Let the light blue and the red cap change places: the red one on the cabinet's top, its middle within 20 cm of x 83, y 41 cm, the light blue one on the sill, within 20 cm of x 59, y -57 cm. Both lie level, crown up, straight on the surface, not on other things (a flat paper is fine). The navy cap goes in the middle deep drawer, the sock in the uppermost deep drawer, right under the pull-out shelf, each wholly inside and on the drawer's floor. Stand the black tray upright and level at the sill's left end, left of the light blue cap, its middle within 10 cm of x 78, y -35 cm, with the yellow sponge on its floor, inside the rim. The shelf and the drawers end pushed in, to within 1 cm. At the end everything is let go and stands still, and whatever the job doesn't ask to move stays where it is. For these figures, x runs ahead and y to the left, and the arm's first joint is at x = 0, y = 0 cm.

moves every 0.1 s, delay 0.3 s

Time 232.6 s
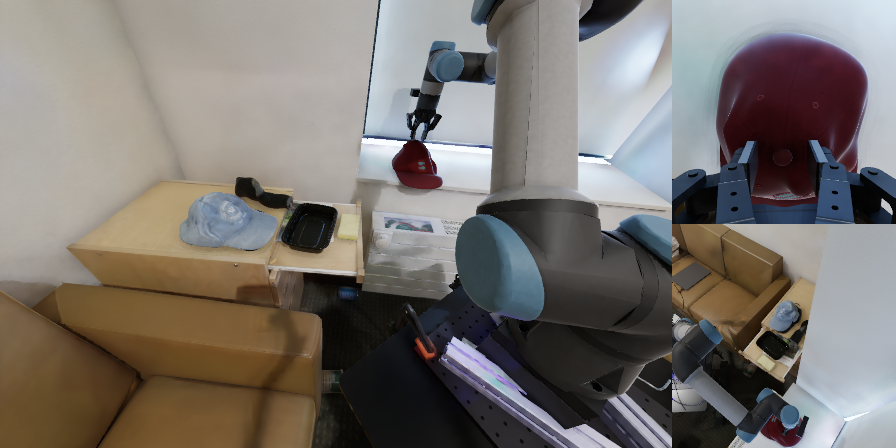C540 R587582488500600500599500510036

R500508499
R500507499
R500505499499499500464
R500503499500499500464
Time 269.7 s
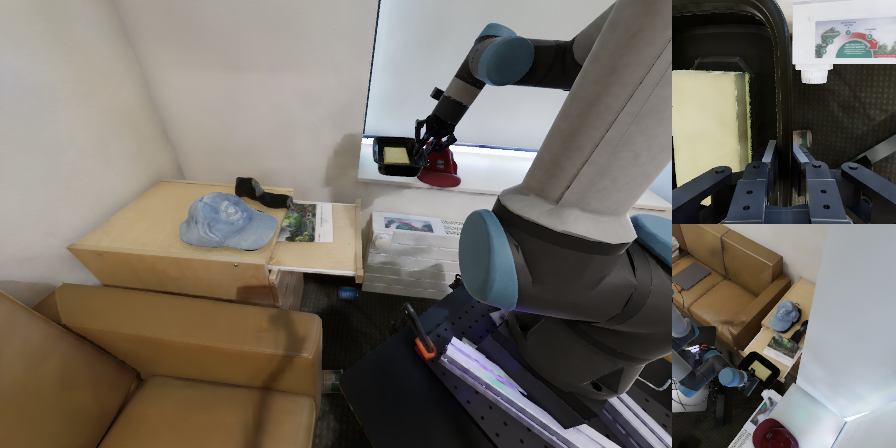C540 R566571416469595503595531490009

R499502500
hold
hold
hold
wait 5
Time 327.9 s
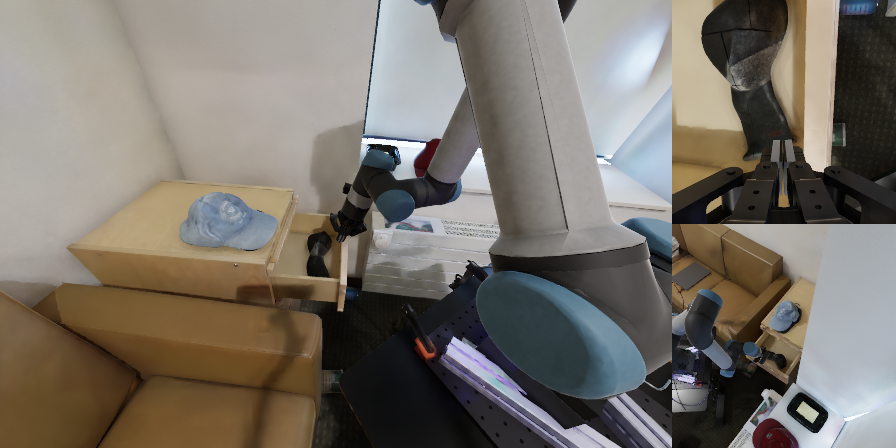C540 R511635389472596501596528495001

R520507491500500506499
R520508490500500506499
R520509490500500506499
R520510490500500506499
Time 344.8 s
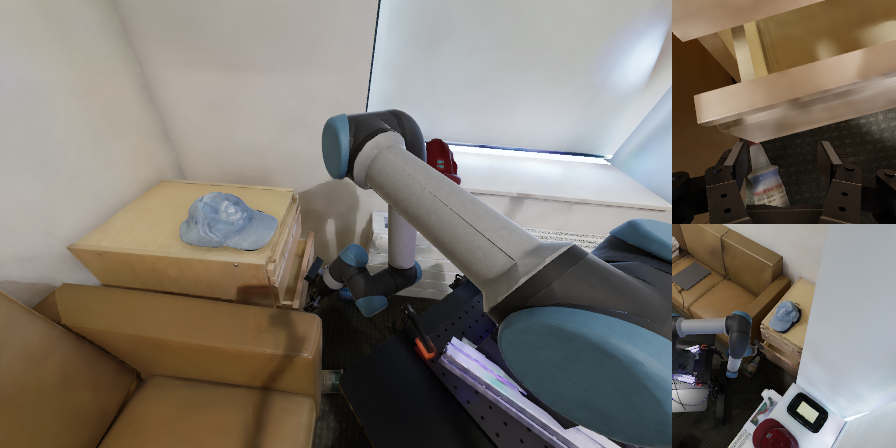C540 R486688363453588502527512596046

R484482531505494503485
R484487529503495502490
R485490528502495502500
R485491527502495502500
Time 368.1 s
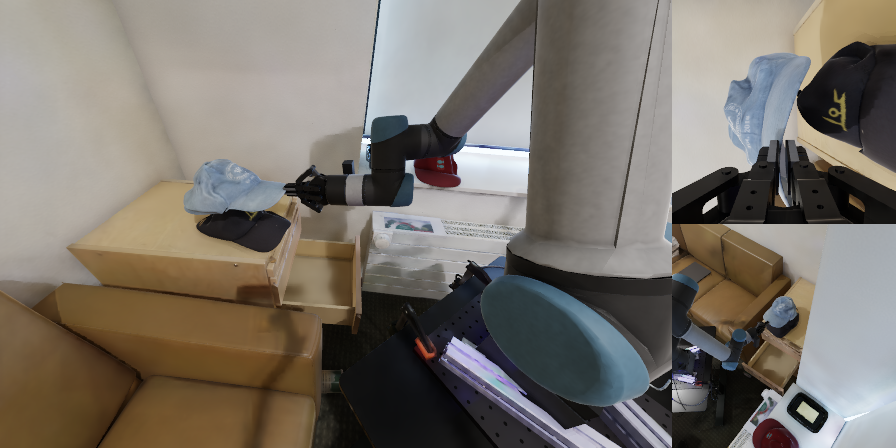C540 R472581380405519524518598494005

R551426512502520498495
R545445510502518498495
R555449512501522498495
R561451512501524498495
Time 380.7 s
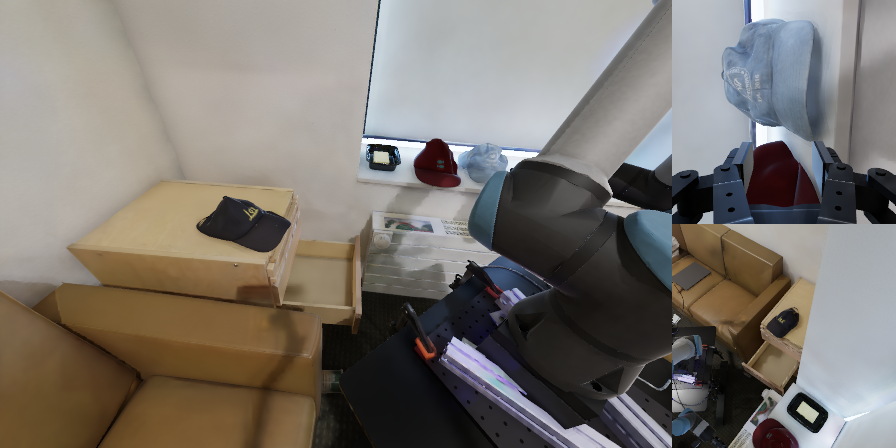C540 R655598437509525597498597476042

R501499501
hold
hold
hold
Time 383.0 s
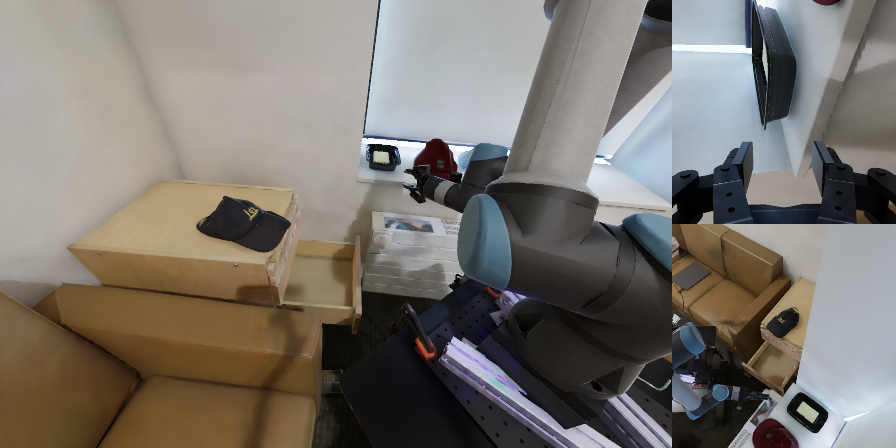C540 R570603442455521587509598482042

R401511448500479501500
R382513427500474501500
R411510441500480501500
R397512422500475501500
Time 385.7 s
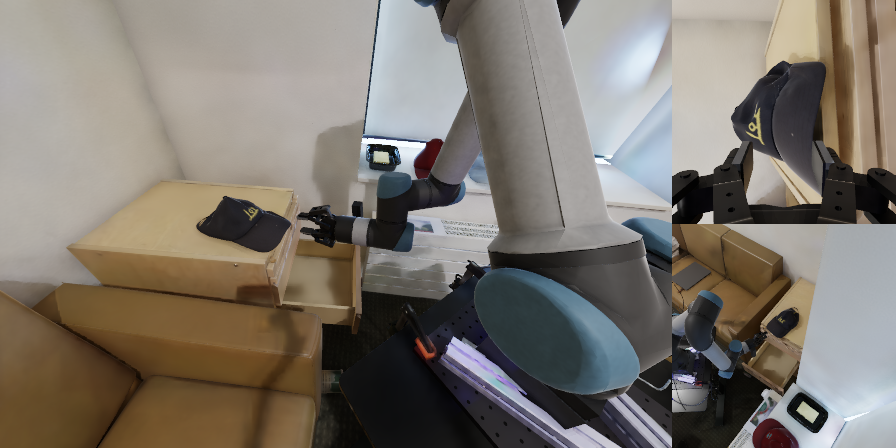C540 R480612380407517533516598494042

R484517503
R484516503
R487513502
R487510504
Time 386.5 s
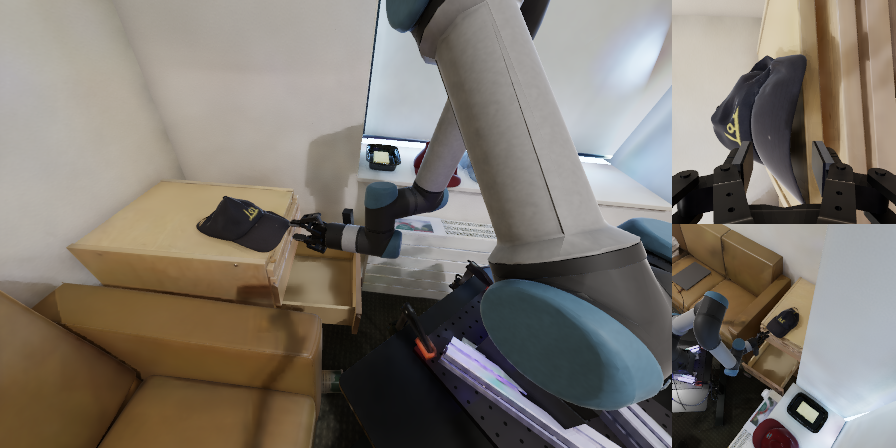C540 R474619380407517533516598494042

R488501505
R489501505
R490501505
R491501504
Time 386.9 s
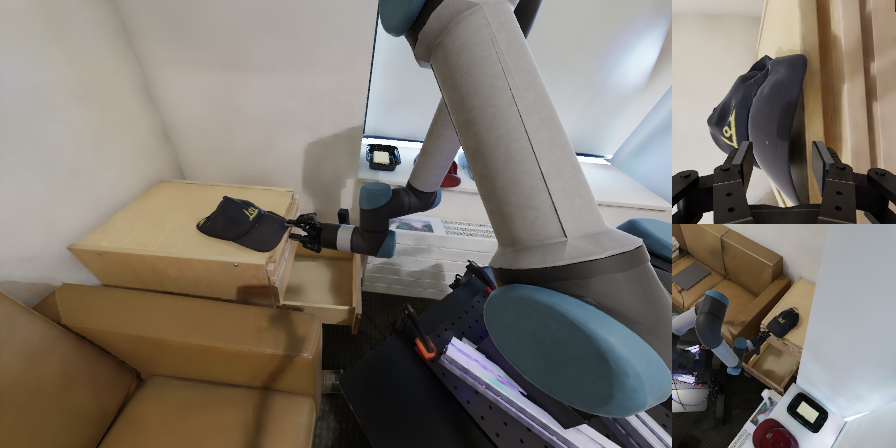C540 R470619381407517533516599494042

R492501504
R493501504
R493501504
R494501503
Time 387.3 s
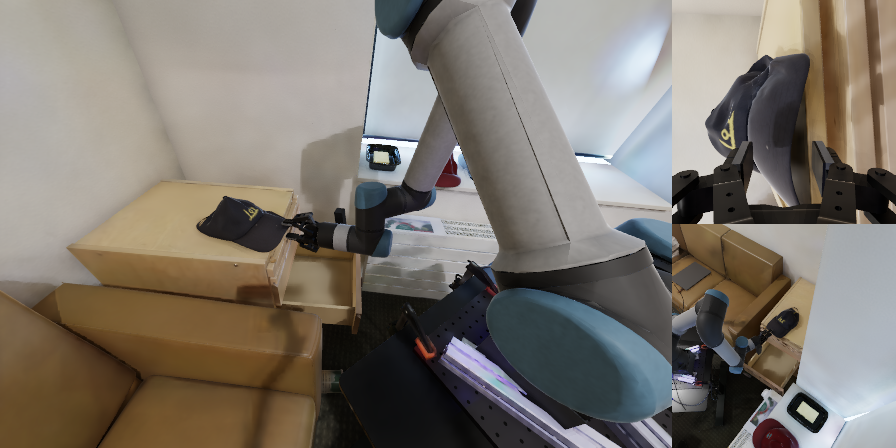C540 R468620382407517533516599495042

R494500503
R495500503
R495500503
R496500503
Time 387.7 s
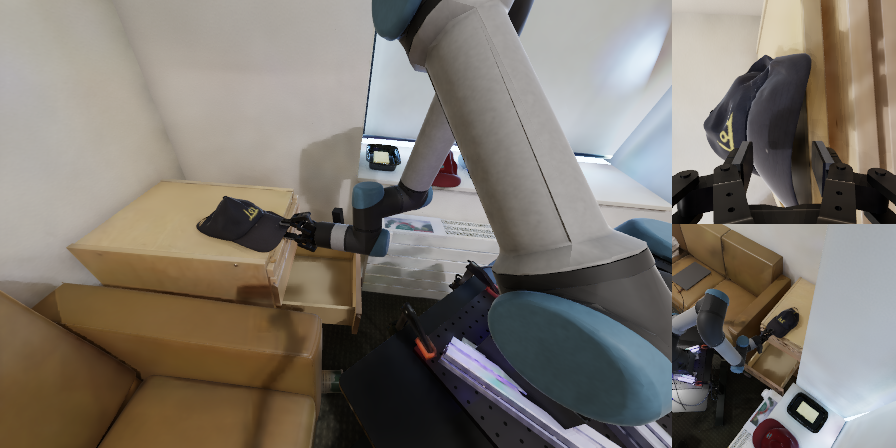C540 R467620382407517533516599495042

R496500503
R496500503
R496501503
R496501502
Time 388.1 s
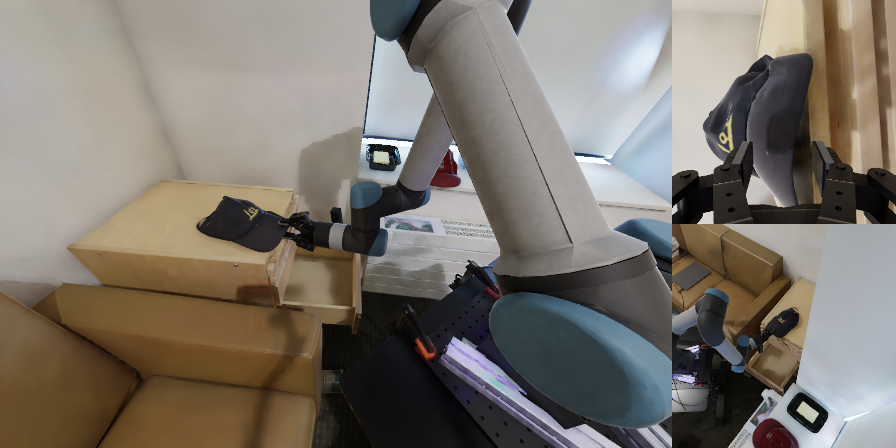C540 R465620383407517533516599495042

R495501502
R495500502
R496500502
R497500502
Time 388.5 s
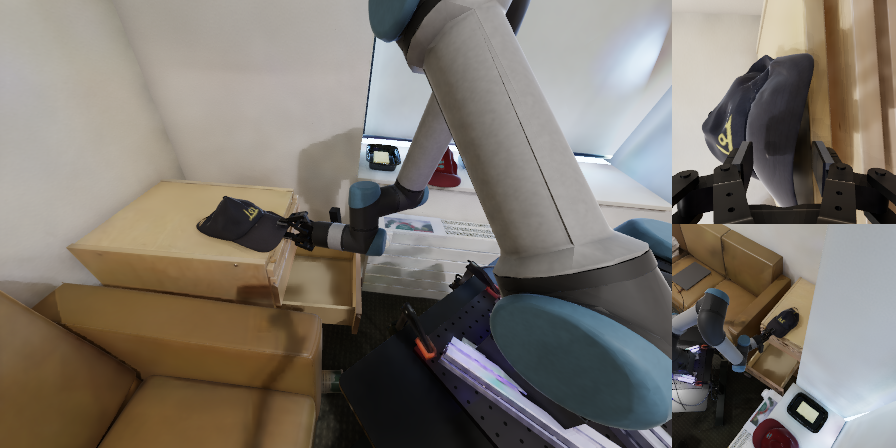C540 R465620383407517533516599495042

R498500502
R499500502499500500460
R499500502499500500460
R500500501500500500460
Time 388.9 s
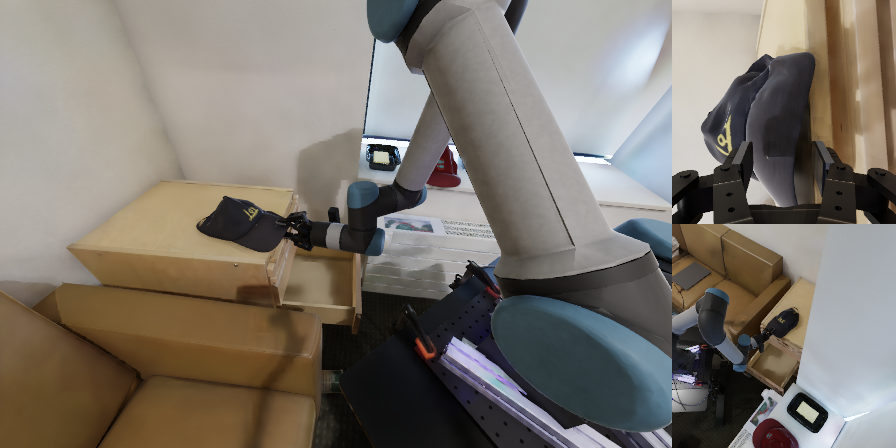C540 R464620383407517533516599495042

hold
R500500500500500500468
R500500500500500500479
R500500500500500500485
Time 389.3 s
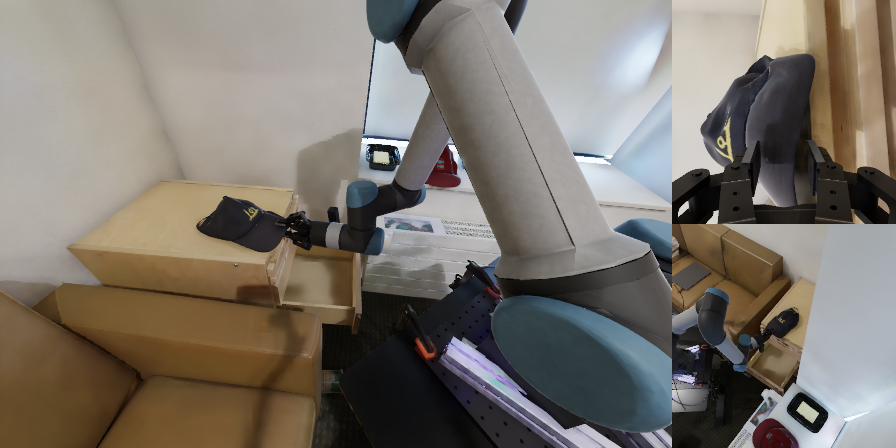C540 R463620384407517533516598494026

R501500499500500500485
R501500499500500500486
hold
hold
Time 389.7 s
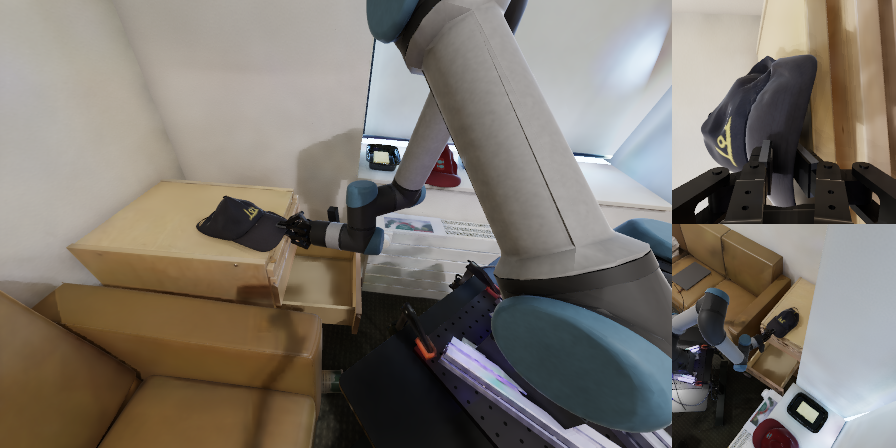C540 R463620384407517533516599494014

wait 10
R508479500
R516457501
R523436502
R528421503
R534415505500500500488
R528433504500500500489
R531433506500501500490
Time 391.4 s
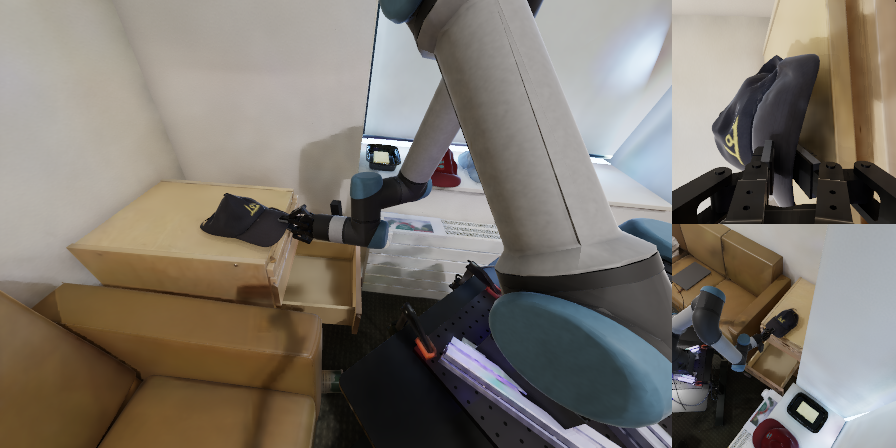C540 R466612384407517533516598494011

R539437509497507496490
R549436513495513492491
R560437518492519488491
R568439521491522486491
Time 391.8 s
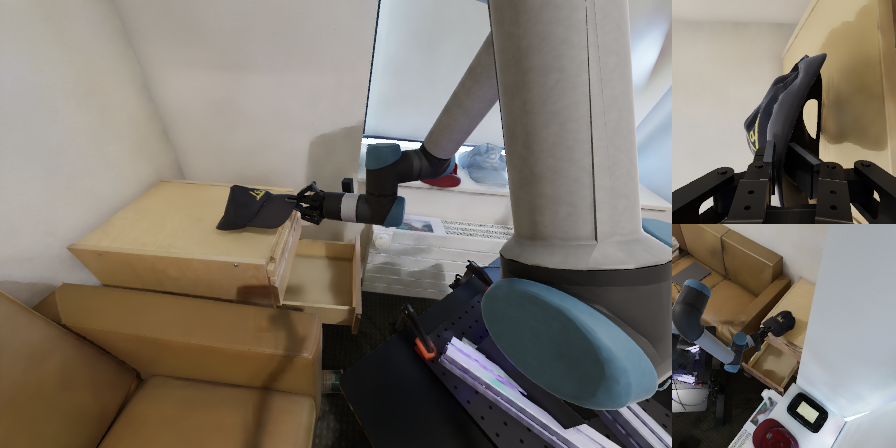C540 R473595386407518533516598493009

R554455516493518488491
R557456517492519488491
R560456517492520487491
R566452520491522486491
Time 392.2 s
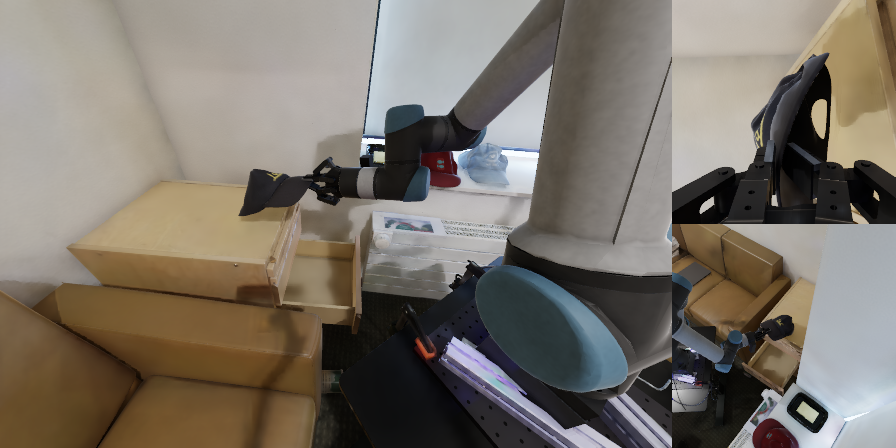C540 R486580390414528543523596485009

R572448522490524485491
R557458517492519488491
R559457518492520488491
R561455518492520488491
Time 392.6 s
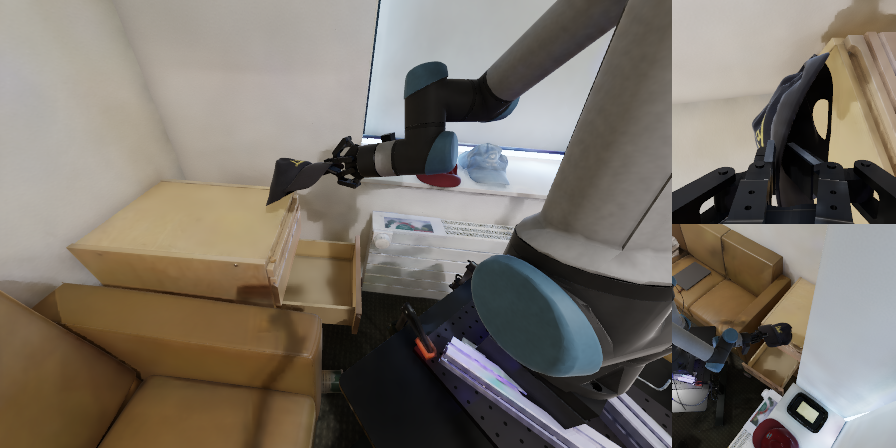C540 R500570395426540554530592473009

R548464515494516490492
R535473511496511493492
R521482506498507496492
R511489503500503498492
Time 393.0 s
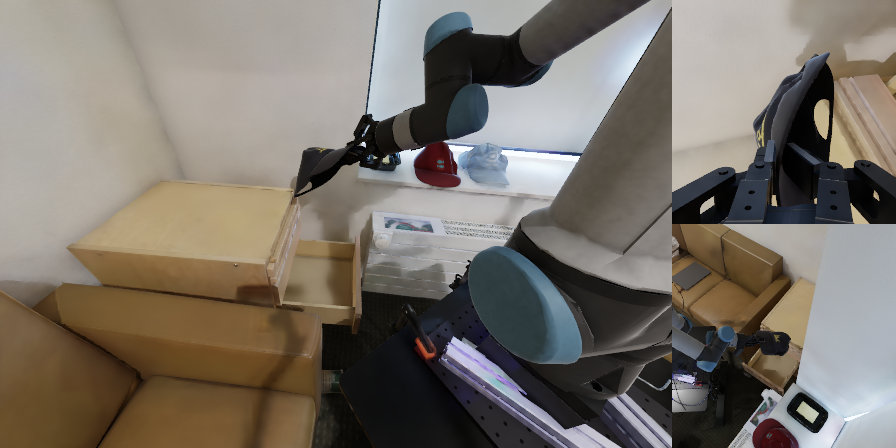C540 R514560400441552562533586461008

R506493502
R503495501
R502497501
R500498501
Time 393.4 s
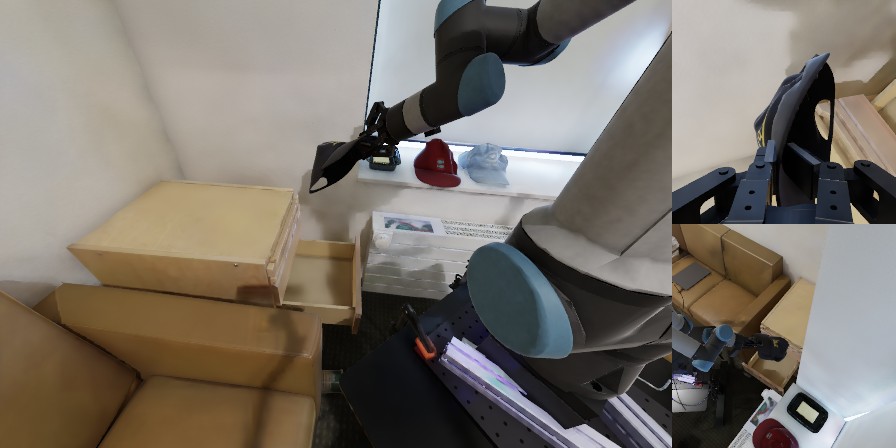C540 R521556402448556564534583455008

hold
hold
hold
hold
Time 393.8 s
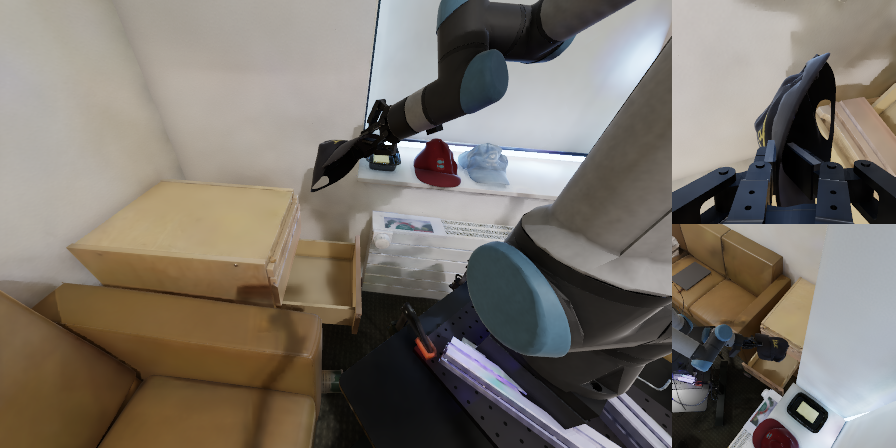C540 R521555402449556565534583456008

R498507502
R495523507499500499492
R490548515
R485579521497500499492
R479610523496500498492
R475638519495500498492
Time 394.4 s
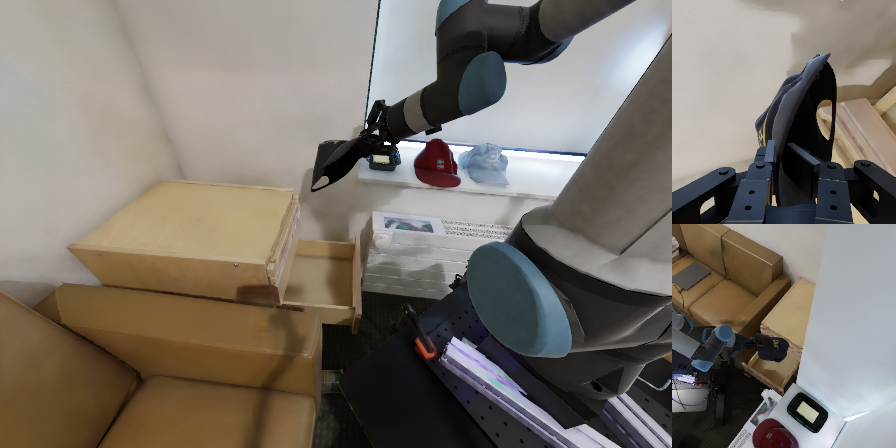C540 R521556403449555565535583457008

R480615512496500498492
R479629502496500498492
R480638490496500498492
R485612488497500498492
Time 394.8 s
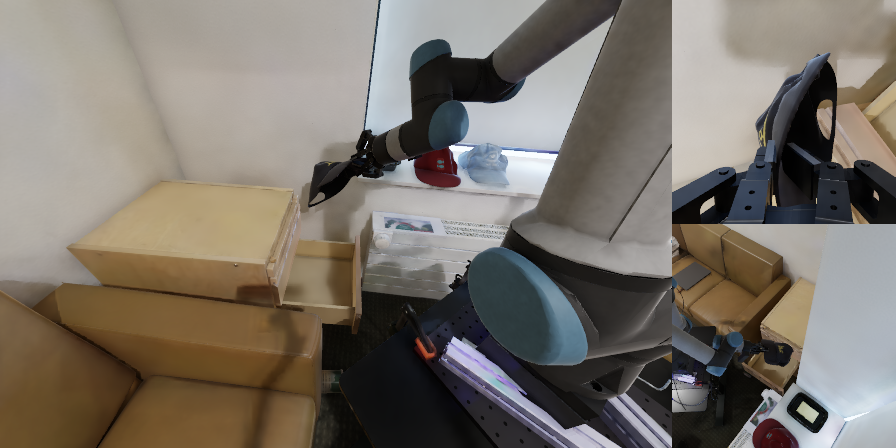C540 R516578409449557564536582455008

R486622477497500498492
R488623468497501498492
R492597471497501498492
R494596465497501498492
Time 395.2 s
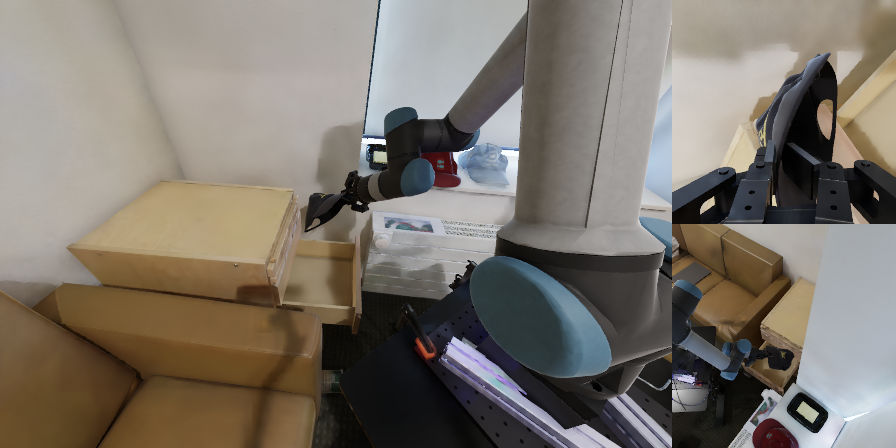C540 R511608409450560563537580453008

R497585465497500499492
R498570468
R500550475
R500532483
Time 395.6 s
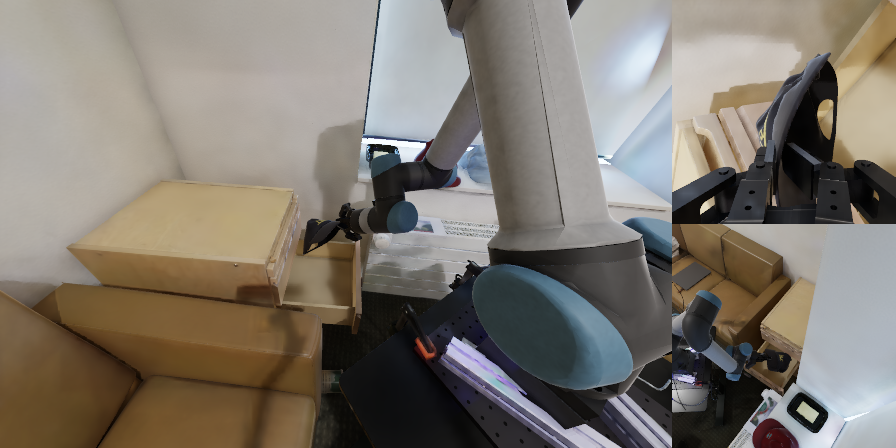C540 R509632403451561562538579452008

R501518489
R501511492
R501507494
R501505495
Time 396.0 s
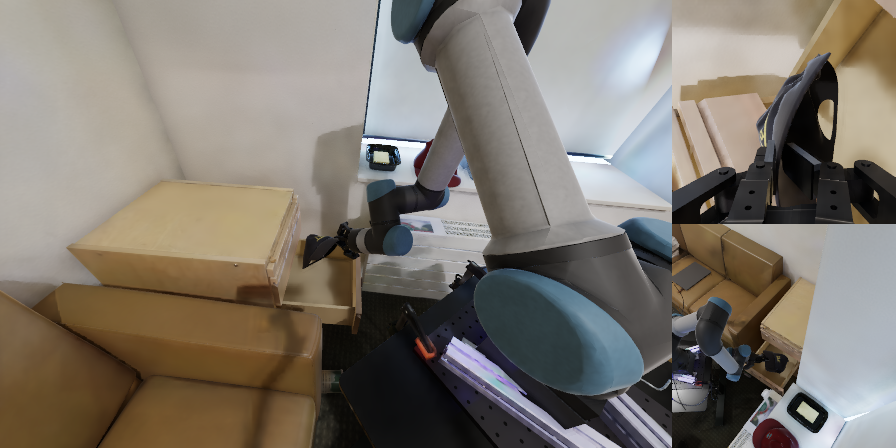C540 R508645398451562562538579451008

R501504496
R501502497
R500501498
hold
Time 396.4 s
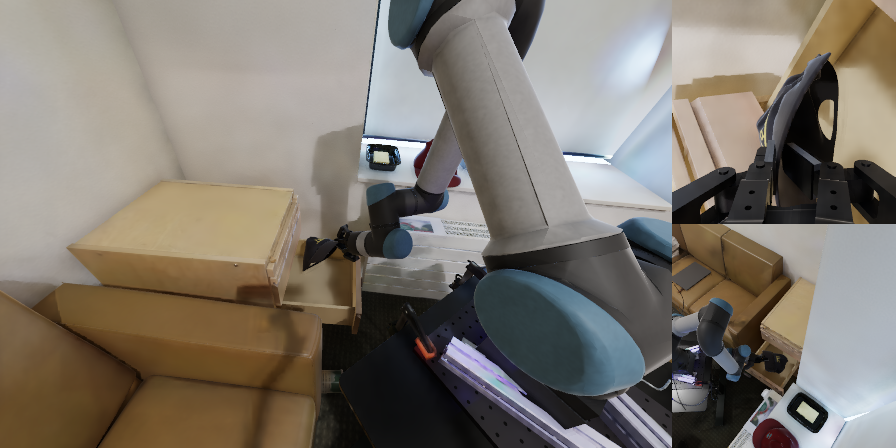C540 R509647397451562561538578451008

hold
hold
hold
R500505500501500500492
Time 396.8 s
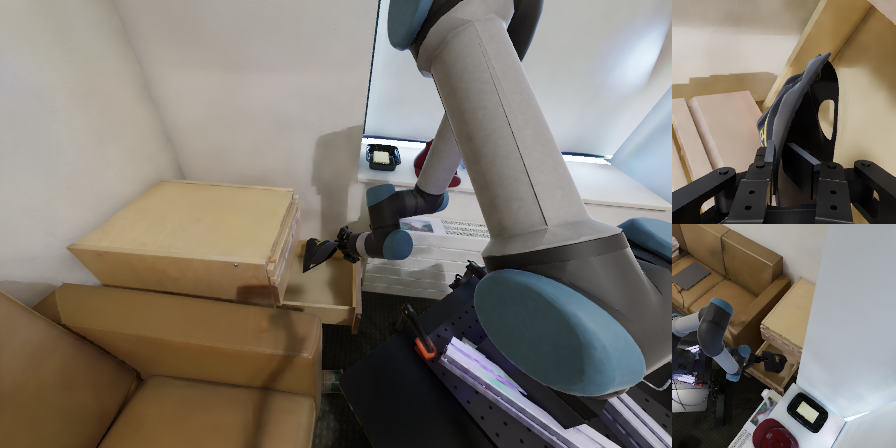C540 R509648396452563561538578450008

R499511499502500501492
R499516498503500502492
R499520498504500503492
R498522497505500504492
R498521497505500503492
R498521497505500503492
R498522497505500503492
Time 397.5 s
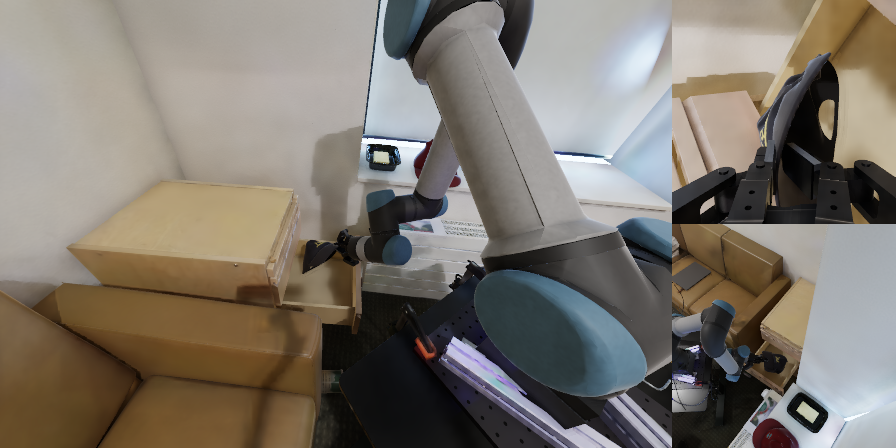C540 R509651396451561562537579452008

R498522497505500504492
R498523497505500504492
R498524497505500504492
R498521497504500504492
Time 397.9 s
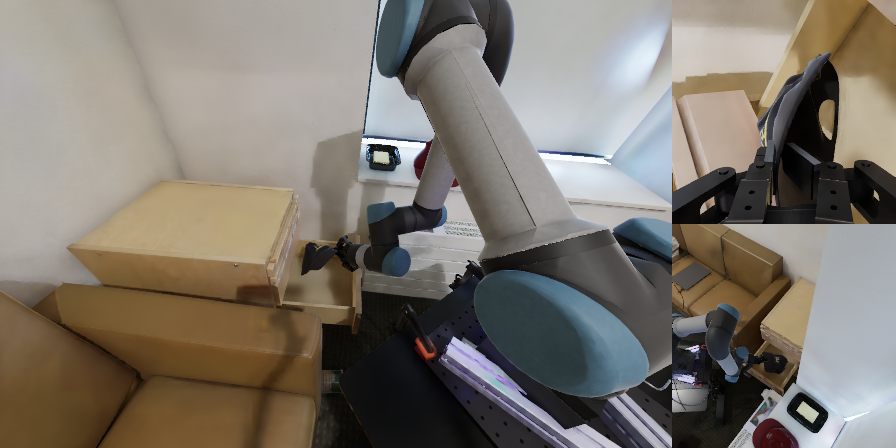C540 R508656395449557565535582455008

R499521495503500503493
R500521493
R501522492
R501522491
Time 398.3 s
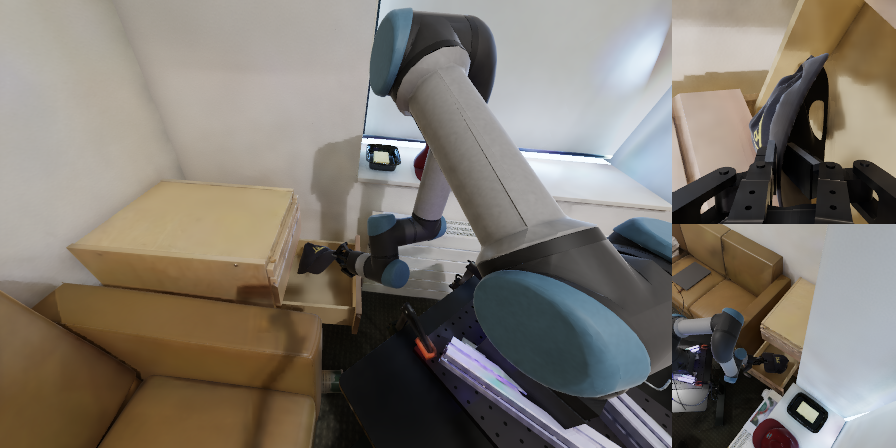C540 R508662394448553567532585458008

R501523490
R501520491
R501515494
R501510496
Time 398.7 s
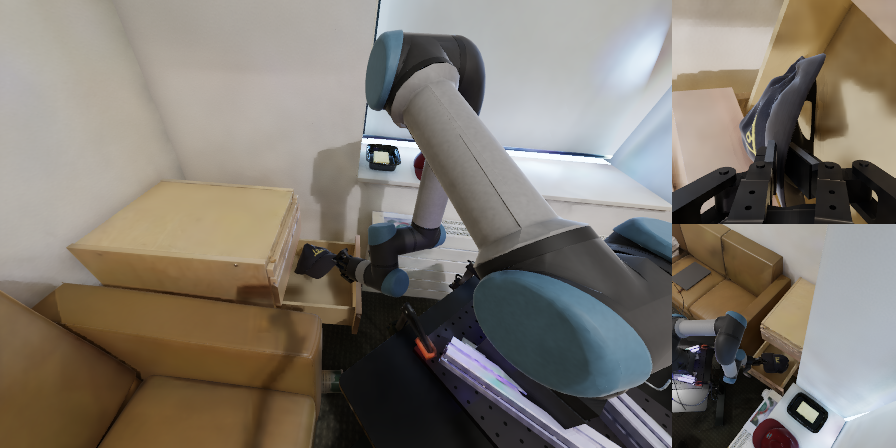C540 R508667392447551568531586459008

R501506498500500499514
R500503499500500499510
R500502500500500500510
R500501500500500500510
